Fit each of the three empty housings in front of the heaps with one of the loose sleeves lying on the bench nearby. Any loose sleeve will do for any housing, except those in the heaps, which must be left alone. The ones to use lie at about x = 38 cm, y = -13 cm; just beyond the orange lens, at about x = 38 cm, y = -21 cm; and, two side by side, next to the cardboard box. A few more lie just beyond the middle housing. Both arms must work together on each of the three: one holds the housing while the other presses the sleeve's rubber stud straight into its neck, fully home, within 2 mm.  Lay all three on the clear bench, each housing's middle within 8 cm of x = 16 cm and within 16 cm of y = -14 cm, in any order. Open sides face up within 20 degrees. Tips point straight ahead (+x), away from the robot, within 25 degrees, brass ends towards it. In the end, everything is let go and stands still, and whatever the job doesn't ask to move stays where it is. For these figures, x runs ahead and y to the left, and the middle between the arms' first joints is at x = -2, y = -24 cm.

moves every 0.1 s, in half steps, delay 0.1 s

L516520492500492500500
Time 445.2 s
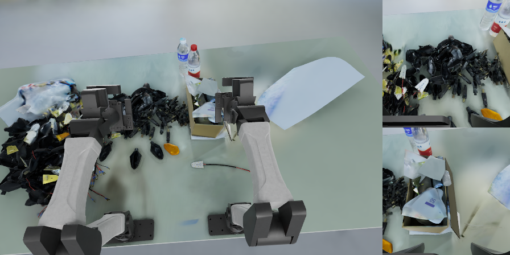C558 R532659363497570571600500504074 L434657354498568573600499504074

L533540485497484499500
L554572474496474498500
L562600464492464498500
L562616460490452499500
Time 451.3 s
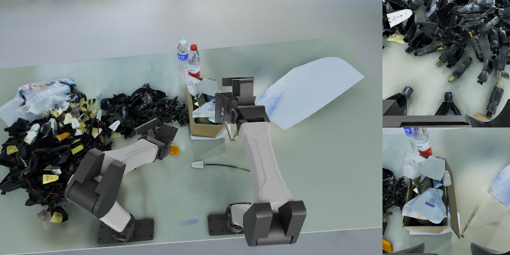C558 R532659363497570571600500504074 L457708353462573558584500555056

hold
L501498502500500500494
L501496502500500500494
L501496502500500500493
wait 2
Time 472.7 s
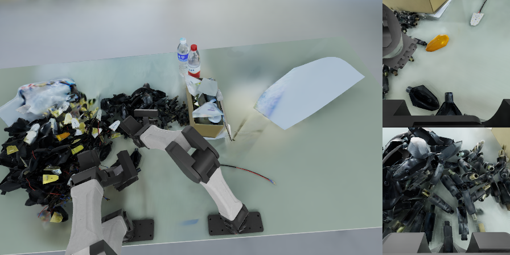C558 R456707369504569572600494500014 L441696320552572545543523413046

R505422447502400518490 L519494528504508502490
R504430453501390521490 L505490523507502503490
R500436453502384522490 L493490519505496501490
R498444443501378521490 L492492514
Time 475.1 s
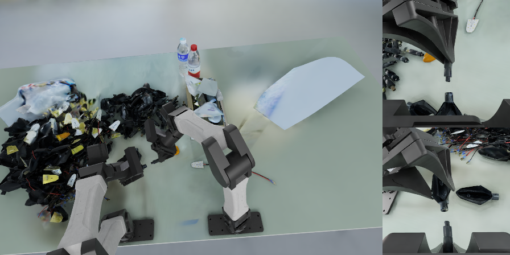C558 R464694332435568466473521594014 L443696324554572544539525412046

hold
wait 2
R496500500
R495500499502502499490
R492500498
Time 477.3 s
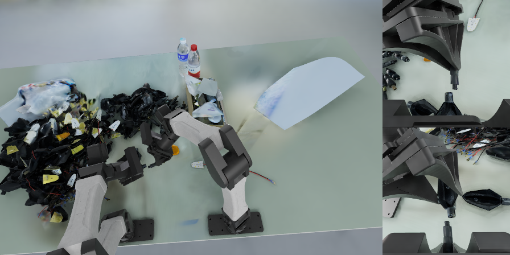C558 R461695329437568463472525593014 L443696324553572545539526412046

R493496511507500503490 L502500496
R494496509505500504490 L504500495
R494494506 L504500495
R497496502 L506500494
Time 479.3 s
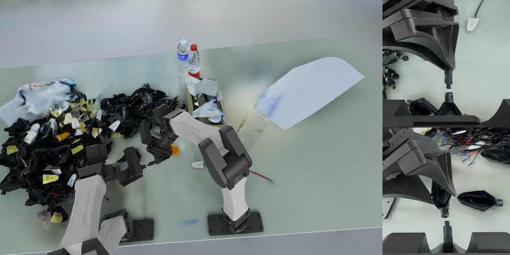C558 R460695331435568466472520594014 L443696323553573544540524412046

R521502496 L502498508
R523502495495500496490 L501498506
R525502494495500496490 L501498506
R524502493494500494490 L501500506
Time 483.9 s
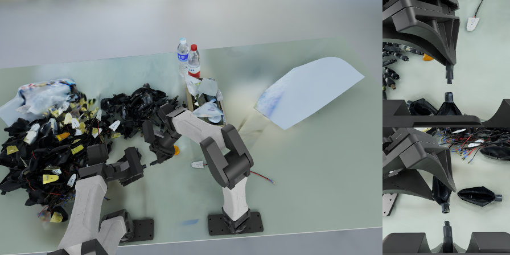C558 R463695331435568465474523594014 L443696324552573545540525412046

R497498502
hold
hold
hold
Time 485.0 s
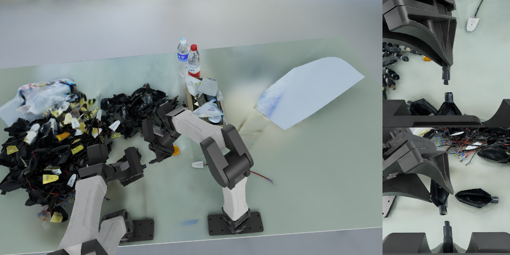C558 R462694332434568467474521594014 L443696324553572545540525412046

R503506489
R502506487
R499506487496496498490
R496506486
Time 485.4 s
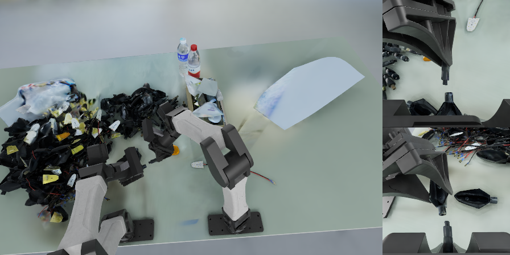C558 R462694333434568467474521594014 L443696324553572545540525412046

R495506484498496497490
R492506484498494497490
R490506483498494497490
R492506486498496497490
R494506490
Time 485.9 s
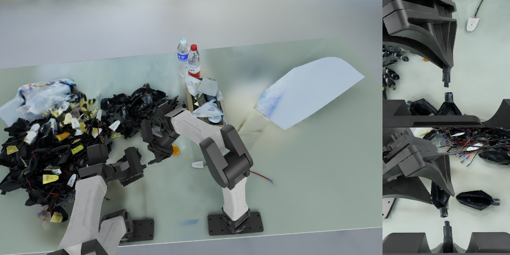C558 R461694332435568466473521594014 L443696324553572545540525412046

R496506493
R496506493
R496506493
R497506495
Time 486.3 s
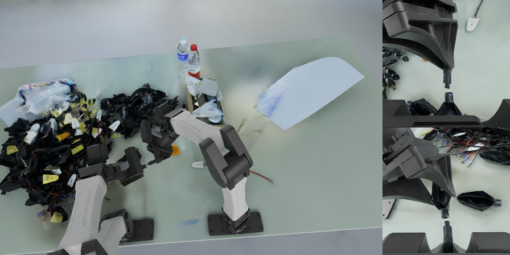C558 R460694331435568465472521594014 L443696324553572545540525412046

R499506498
R500506500
R502506499
R502506499
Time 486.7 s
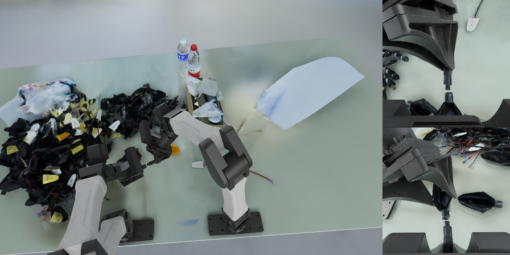C558 R460694331435568465472521594014 L443696324553572545540525412046

R502506499
R502504499
hold
hold
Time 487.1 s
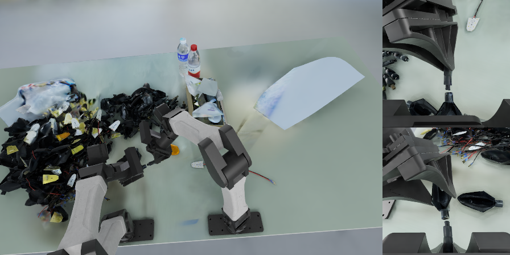C558 R460695331436568465472522594014 L443696324552573545540525412046

R500502496
R500502493
R498502492498498501490
R496502493
R492502491 L501498502501500497490
R488500491499496503490 L504496502
R481498488499494505490 L509494504503504493490
R475494490498494508490 L515490505504506491490
R464488487498492515490 L527484509508508486490
R453482484496490521490 L538478512509512480490
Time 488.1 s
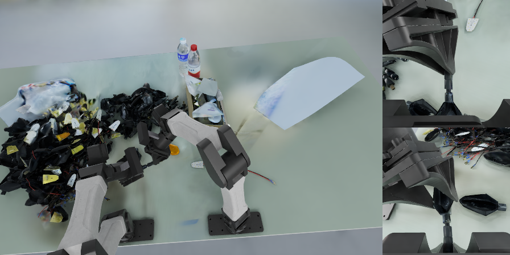C558 R458695330436568464471522593014 L443696323553572544540525412046

R438474479496488528490 L552470515514516473490
R425466478496486535490 L563464518515520467490
R422462475495484538490 L568460519518522463490
R414460475495482541490 L574456521518524461490
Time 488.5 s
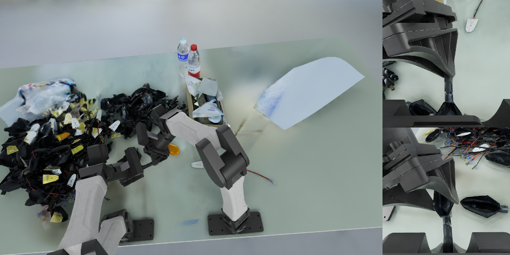C558 R458695329437568463470523593014 L443696323553572544540525412046

R417458476496482543490 L574456521518524461490
R419458475496482543490 L575456520518524461490
R419456472496482543490 L577454519518524461490
R419456472496482543490 L576454517518524461490
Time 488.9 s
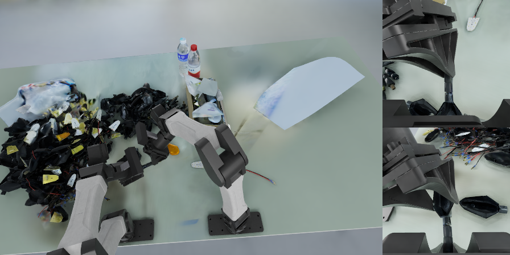C558 R457695330437568463470523593014 L443696324553572545540525412046

R419456472496482543490 L576454517518524461490
R419456472497482542490 L577454519520524460490
R419456472497482542490 L577454519520524460490
R419456472496482543490 L575454520520524460490
R419454472496482543490 L574452518520524460490
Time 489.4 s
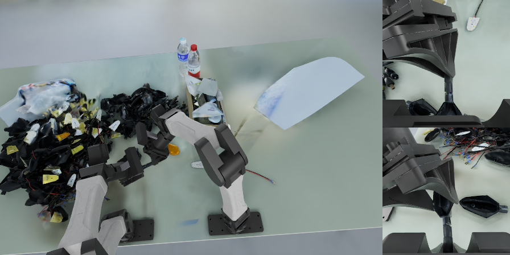C558 R457696330437568463470523593014 L443697324552573545540525412046

R419454472496482543490 L574452518520524460490
R461478486499492522490 L538476509509512480490
R500502500500500500490 L500500500500500500490
L502500499500500500514
R496500498 L503498501502500499505
R496500498 L503498501502502499520
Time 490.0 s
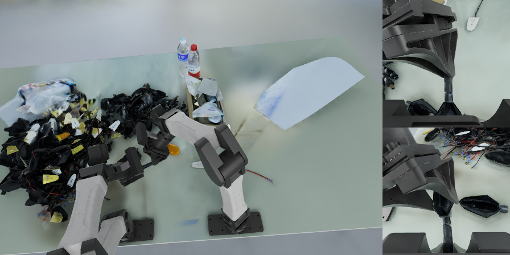C558 R457696329437568463470523593014 L443697324553572544540525412052

L503498501502500499509
L501500502500500500521
L501500502500500500505
L489484493500500500505
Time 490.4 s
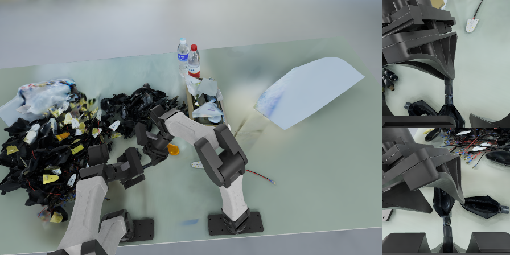C558 R457696329437568462470523593014 L444696324553572544540525412075

L478466483
R514498503 L467446473
R529496508 L461426475
R550492502498516501490 L468434482503496501500
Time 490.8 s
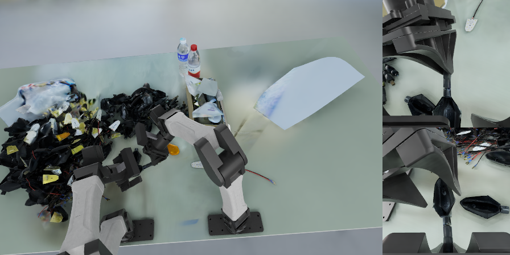C558 R457696329437568463470523593014 L439691321553572545543524413075

R571490494495532499490 L478452483499488498500
R586484468490558499490 L490478492491468494494
R578468459493578500490 L493488504489446490494
R564462459497596502490 L493500516487422487500
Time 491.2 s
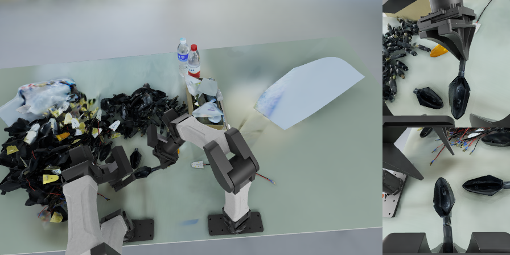C558 R470697323433568471491531595014 L438686319550571550552521417066

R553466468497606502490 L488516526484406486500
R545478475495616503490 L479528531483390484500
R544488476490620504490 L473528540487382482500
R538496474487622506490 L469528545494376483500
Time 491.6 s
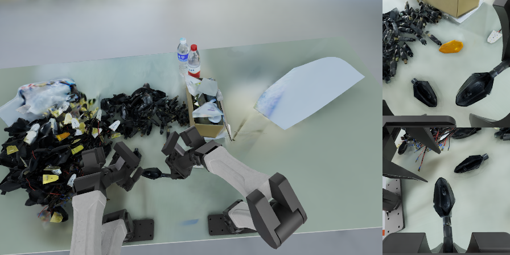C558 R479693313428569505537532587014 L442691319534574557580508441069

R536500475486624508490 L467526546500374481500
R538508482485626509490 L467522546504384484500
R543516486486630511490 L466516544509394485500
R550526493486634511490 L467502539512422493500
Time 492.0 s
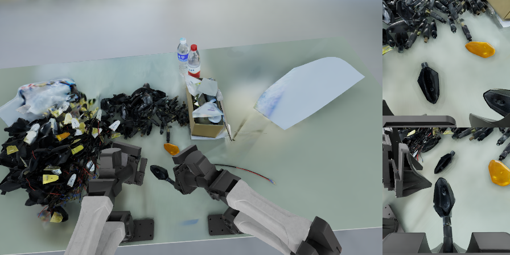C558 R481691305434565537571539558014 L442697322511576564599499485069

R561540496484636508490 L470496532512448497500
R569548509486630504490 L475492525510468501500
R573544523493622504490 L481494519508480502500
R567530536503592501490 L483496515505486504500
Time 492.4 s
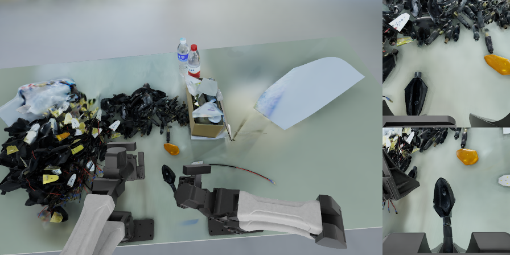C558 R484696299456569558588546513014 L440697325501574567600497503069

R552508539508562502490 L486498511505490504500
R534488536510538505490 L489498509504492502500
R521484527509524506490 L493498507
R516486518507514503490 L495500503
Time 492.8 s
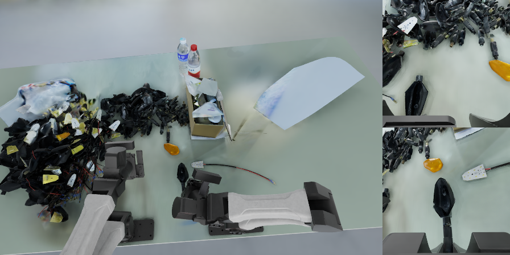C558 R489699301470568567589544494014 L439697326497573569600498507069

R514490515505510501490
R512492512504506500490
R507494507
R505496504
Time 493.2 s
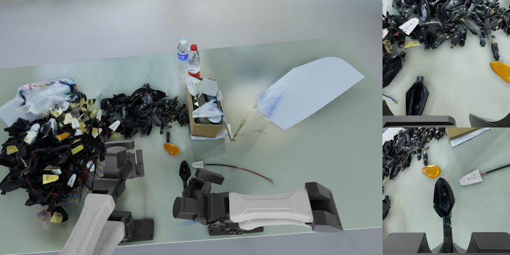C558 R491697303473566570588546491014 L439697326496573569600498507069

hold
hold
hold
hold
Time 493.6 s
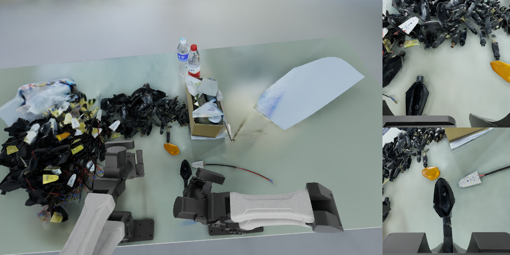C558 R491697304473566570588546490014 L438697326496573568600498507069

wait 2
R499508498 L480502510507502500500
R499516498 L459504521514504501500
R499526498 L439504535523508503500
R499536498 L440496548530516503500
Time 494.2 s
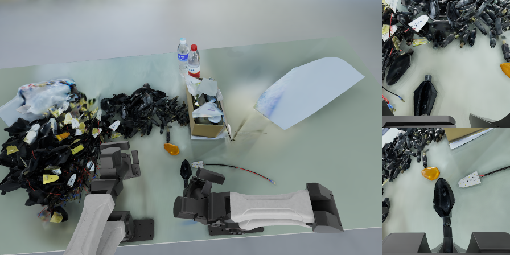C558 R491697304473566570588546490014 L431699327492571569599498514069

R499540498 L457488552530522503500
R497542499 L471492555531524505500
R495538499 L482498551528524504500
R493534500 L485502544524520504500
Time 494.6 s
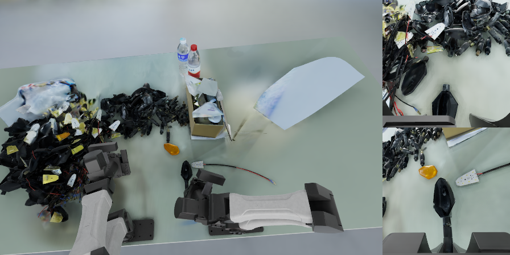C558 R492700304473566570588546490014 L423702331494565576599496511069

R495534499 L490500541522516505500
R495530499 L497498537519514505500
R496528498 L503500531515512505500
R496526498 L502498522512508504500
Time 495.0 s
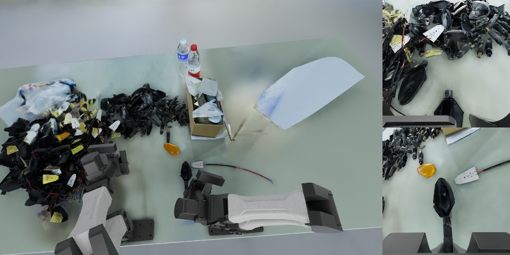C558 R491702304473566570588546490014 L421705334497561579600496507069

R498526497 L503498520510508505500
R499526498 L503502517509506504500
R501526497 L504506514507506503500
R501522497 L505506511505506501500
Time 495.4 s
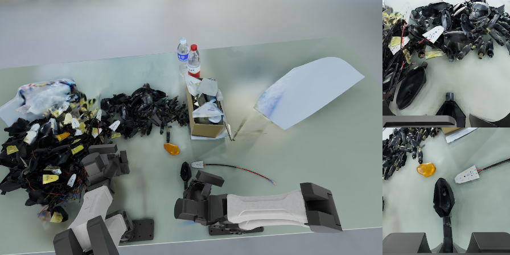C558 R491703304473566570588547490014 L421708336497560580600497507069

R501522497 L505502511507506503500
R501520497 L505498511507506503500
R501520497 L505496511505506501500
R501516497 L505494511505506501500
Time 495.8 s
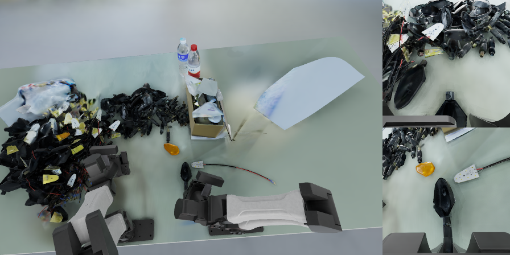C558 R491705304473566570588546490014 L420709336496559581600497507069

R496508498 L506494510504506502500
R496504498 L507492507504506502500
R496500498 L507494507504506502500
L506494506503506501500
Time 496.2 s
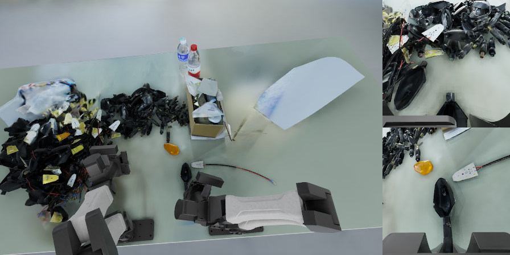C558 R491706304473566570588546490014 L420709336496558581600497506069

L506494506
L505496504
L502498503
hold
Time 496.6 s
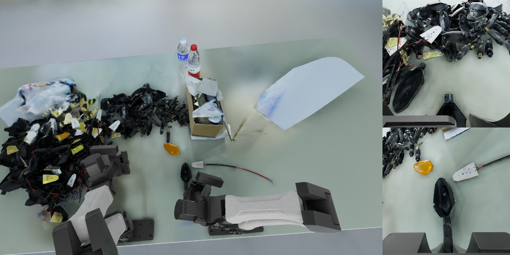C558 R491706304473566570588546491014 L421708337498558582600497504069

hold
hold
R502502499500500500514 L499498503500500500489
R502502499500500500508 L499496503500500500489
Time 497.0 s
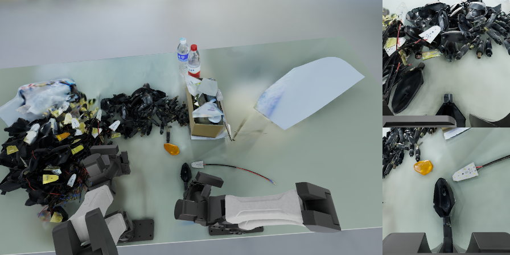C558 R491706304473566570588546491014 L421708337498558582600497504060

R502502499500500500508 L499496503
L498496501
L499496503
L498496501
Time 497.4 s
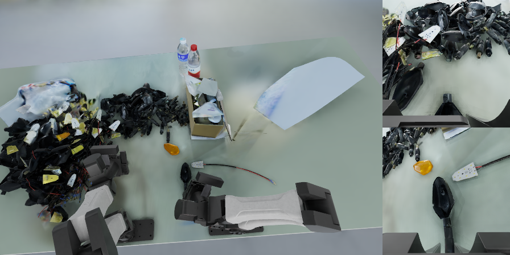C558 R491706304473566570588546491022 L421708337499558582600497504057

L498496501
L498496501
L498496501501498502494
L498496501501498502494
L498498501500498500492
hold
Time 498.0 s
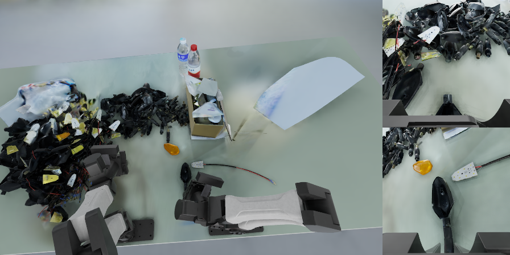C558 R491707304473566570589546491022 L421708337499558582600497503050

L496498500
hold
L497500499500498500507
R508482498 L497500499500498500490
R517466494
R518446510494498494508
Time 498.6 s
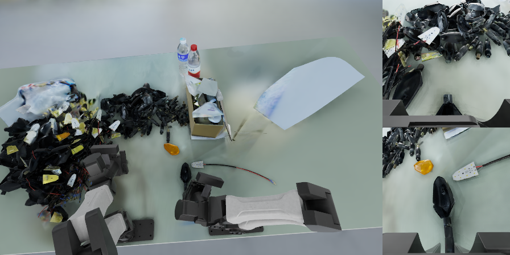C558 R491706303472566570588547491022 L421708337499557582600497503049

R515432528490498487508
R493432570481492476511 L500486496
R474446591470480467506 L500472493
R449464613462468460505 L510460494500512500490
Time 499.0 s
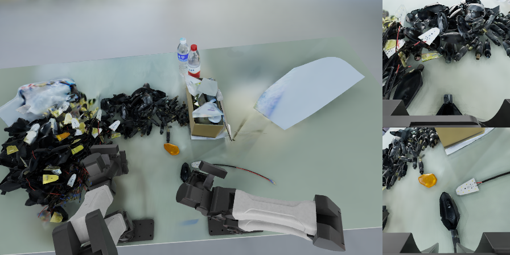C558 R494695314482572567589541481031 L421706337499556583600498503049

R421474621456454466500 L522462494496524498490
R406476630458452474500 L548480494489550497490
R407476639461454479500 L571494494486574497490
R419492636462458476500 L591506496486594497490
